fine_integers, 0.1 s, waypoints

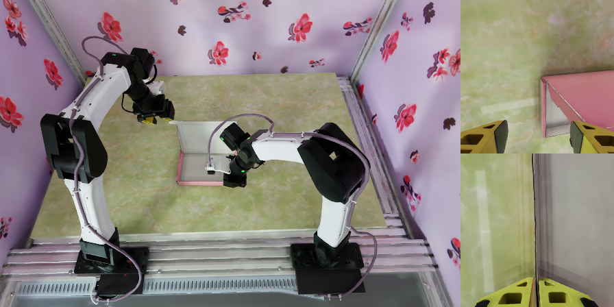R 240 -22 26, -2 41 -91, 100 -4 -4, 1. L 395 178 166, 9 -24 -97, -6 -97 24, 48. Camera -181 -34 848, 54 0 -84, -2 -100 -1
24013,-2198,2624,-20205,-19292,-3924,127,39496,17779,16597,28959,-707,1484,4786

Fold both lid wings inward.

23948,-2166,2635,-20233,-19264,-3939,0,38357,17646,17637,28800,-764,2254,4728
